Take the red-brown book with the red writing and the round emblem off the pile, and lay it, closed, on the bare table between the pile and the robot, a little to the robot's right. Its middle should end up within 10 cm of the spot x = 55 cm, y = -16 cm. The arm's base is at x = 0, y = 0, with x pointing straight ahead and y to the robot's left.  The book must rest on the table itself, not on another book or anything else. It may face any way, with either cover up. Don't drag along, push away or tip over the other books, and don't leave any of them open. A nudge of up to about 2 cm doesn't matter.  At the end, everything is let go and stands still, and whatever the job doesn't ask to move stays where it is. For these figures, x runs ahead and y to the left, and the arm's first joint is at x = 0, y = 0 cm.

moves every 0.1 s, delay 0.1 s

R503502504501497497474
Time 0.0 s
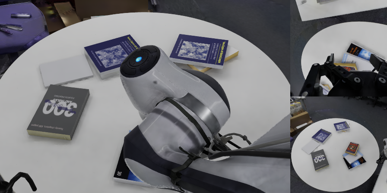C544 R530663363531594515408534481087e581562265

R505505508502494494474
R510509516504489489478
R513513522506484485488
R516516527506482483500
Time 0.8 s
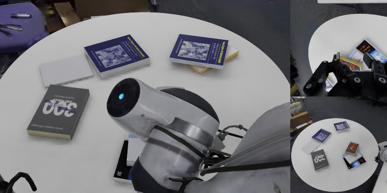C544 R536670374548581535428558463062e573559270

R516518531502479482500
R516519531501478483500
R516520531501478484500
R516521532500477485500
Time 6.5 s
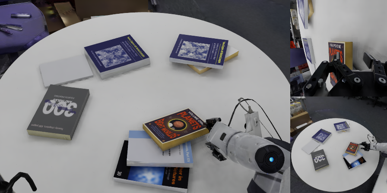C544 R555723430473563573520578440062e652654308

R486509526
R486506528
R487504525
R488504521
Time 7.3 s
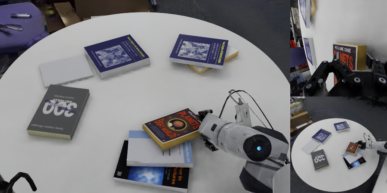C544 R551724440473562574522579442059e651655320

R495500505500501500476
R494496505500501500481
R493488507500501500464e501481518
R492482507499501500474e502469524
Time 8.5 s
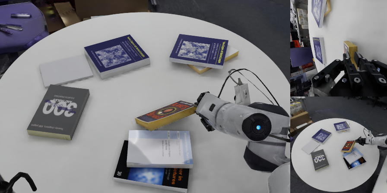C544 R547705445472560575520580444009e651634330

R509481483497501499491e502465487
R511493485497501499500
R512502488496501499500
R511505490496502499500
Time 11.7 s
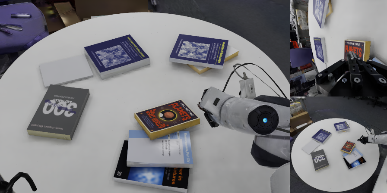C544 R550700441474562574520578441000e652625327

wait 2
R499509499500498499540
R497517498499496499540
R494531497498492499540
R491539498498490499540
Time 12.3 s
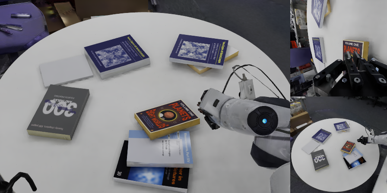C544 R549706440473565571524576440026e651626329

R491530500500491500533
R491528502501491501524
R491525503501491501515
R492524503501491501506
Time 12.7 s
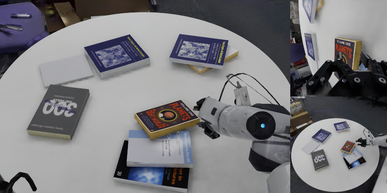C544 R548714440469566568528575440055e650629333

R493518503501493501500
R493515503501493501500
R493513502501494501500
R494512501501494501500e498511505
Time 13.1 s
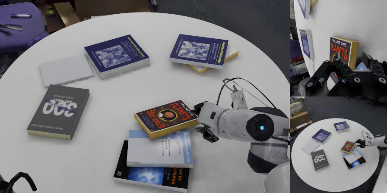C544 R547720441466568566531574440055e649632336

R495511501501494501500e498512504
R495509500501495501500
R495509500501495502500
R494508499501495502500
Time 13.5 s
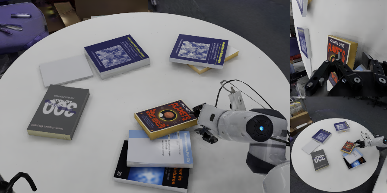C544 R546723442465568565533574441055e648634338

R494509500501495502500
R495506499501496502500
R495503499501497501500
R496501498501497501500
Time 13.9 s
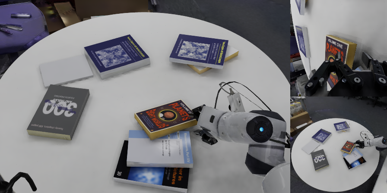C544 R546725443464568564534574441055e648636338

R496500497501497501500
R497500497
R497500497
R498500497
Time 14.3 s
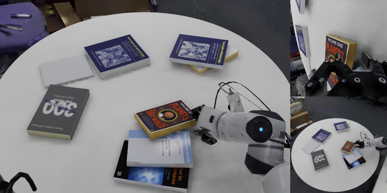C544 R545725443462567564534574442055e648636339

R499500498
hold
hold
hold
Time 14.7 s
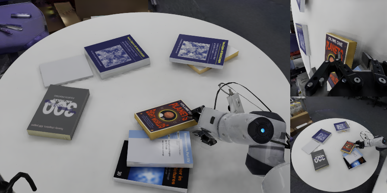C544 R545725442461567563535574443055e648637339

hold
R499502503
R497504507
R494505511
R492505514
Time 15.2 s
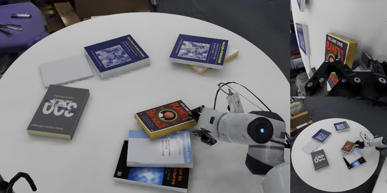C544 R544726444461567564536574444055e647637340

R491504515
R491504514
R493504512498502502500
R495504509498503502500e494502510
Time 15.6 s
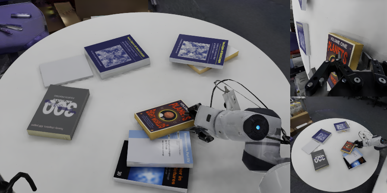C544 R542726447461566564537575445055e645637343

R497504506498503502495
R498505504498503501495
R499504503498502501460
R500503502498502501460
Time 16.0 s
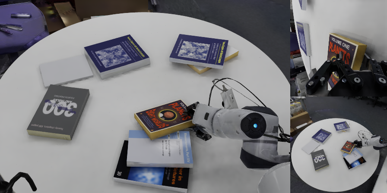C544 R541726448461566564536575445044e644637345

R500503501498502501460
R501505500498502500460
R501508498497502499460
R501508498497502499460
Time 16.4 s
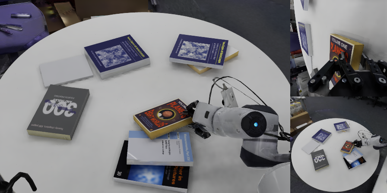C544 R541725449460565564535576445039e644637345

R501508498497502499460
R501508498497502499490
R501508498497502499490
R501508498497502499490
R501508498497502499490
R500502500497502499490
R499497502497502499490
R497487505497502499490
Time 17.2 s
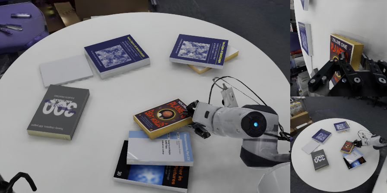C544 R541724449460565565535576445037e644636346

R496480507497502499462
R495472509497502499463
R494466509497502498466
R496464505497501497468e492453509
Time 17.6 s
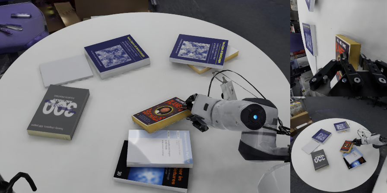C544 R539717453459564565532577445028e643633347

R499463500497501496471e492449506
R503458494497501496475
R507450490497501496475
R508459490498501497476
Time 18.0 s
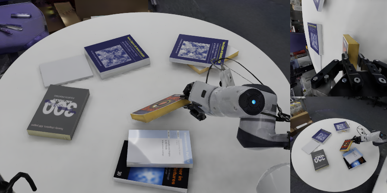C544 R537706455459565564533576444024e642624349

R509472489498501497490
R510486489498501498490
R509493490497502499490
R508494492497503501490
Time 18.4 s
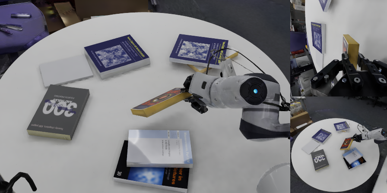C544 R537701454461566564537575445024e641615348

R508494493497503501490
R507494494
R505494496
R502495498
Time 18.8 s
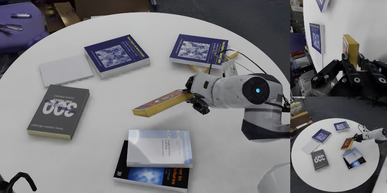C544 R539700452461567563534574442024e641614347

R500497500
R499499502
R499500502
R499501502
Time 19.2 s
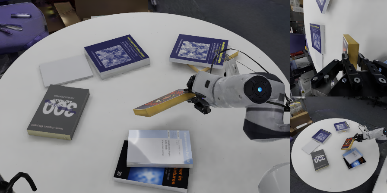C544 R539699452462567563535574442024e641612346

R499501502
R499501502
R499501502
R499501502
R499501502
R499501502
R499501502
R499501502
R500501502
R500501503
R500501502
hold
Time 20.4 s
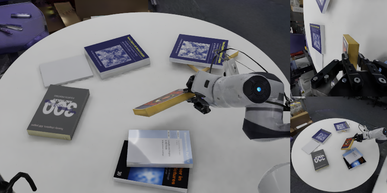C544 R539699452462567563535574442024e641612346

hold
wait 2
R507500498500504500490
R514500496500508501490
R525499492501515501490
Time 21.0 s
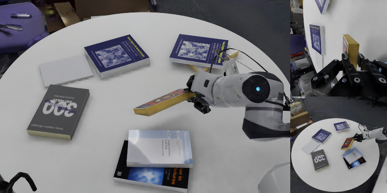C544 R540700453464568564533573440024e642613345

R533496487502520501490
R539494483502524501490
R541493481502525502490
R541492480502525502490
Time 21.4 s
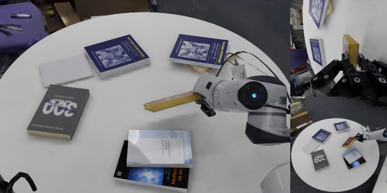C544 R553701451482569571517573433024e645613339

R540493481502525502490e513499465
R540494481503525502490e510496470
R539494482503526501490
R539496482503526500490
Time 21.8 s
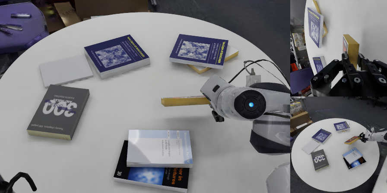C544 R563702447499569573499573431024e648613333

R539497482503525500490
R539501483503525500490
R539504483503525500490e500491493
R532508486503523499490e498492500
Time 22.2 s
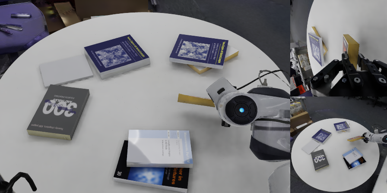C544 R575704444518569570480572434024e648613331

R526511487503520499490
R517515489502516499490
R509516492502514499490
R503515495502509499490e492496519
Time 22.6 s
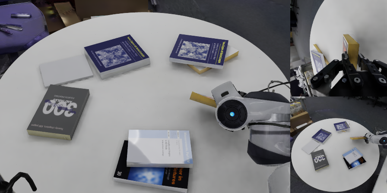C544 R582709441533568565467573440024e648614333

R500514498501504499490e492495517
R499514500501501498514
R502513500501500498511
R503517497501500497528
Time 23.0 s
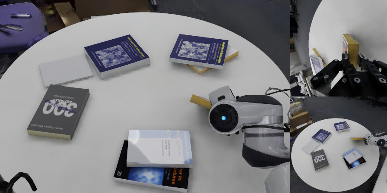C544 R581712440534569565464573442031e647614336

R502523494501499497521e491491516
R500527492501499497521e489491519
R497528491501499497515
R496524490502498497506
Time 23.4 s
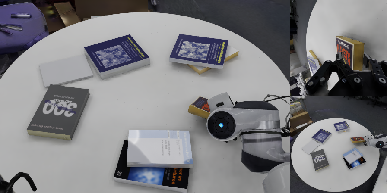C544 R581720438534569564463572442056e645615340

R495521489502498497500e486486520
R494515485502498497500e485482517
R493509482501498497500
R491500477502498497500
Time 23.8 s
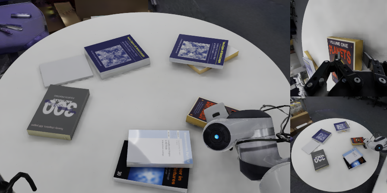C544 R578726435534569564463572442057e643614344

R489494470501498497500e485469509
R489485465501498497517e485461503
R490476464500498496517
R494461468500499496527
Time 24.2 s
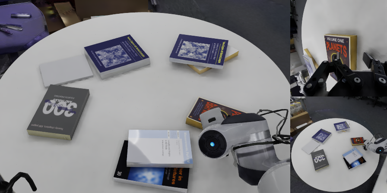C544 R574724430533568566463573443069e640609345

R497449473499499496518
R503460477499499496510e488451478
R508476480499499496500e490462482
R509493482498499496500
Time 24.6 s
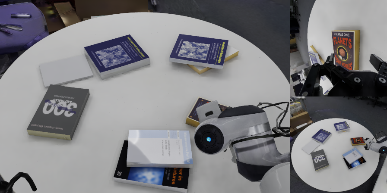C544 R571711427534566567464575444087e638600342

R506500485497499498500
R504502487497499499500
R502501489
R502500491
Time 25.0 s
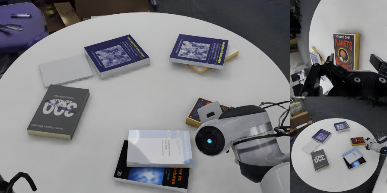C544 R572711425535566566465575443087e637596341

R502499494
R502499497
hold
hold
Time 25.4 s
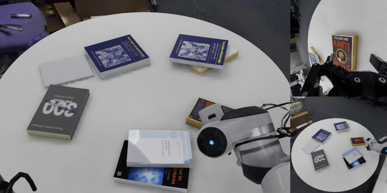C544 R573711423535567565466574442087e636594340

hold
hold
hold
hold
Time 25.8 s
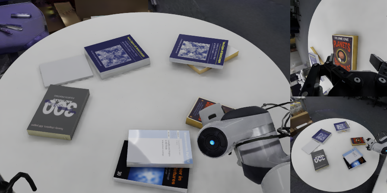C544 R573711423535567565466574442087e636594340

hold
hold
hold
hold
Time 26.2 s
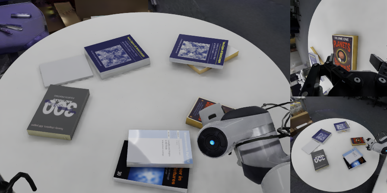C544 R573711423535567565466574442087e636594340

hold
hold
hold
hold
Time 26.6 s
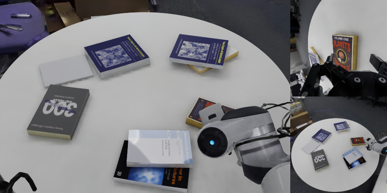C544 R573711423535567565466574442087e636594340

done
